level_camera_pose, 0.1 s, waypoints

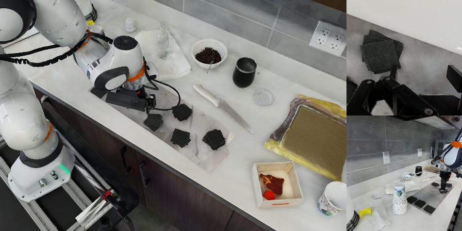R -131 1002 716, 2 100 1, -95 2 31, 73. Camera 1043, 0 82 57, 100 0 0
R467751429502600501405502531073

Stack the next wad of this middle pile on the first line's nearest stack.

R475751425500600500403500525072
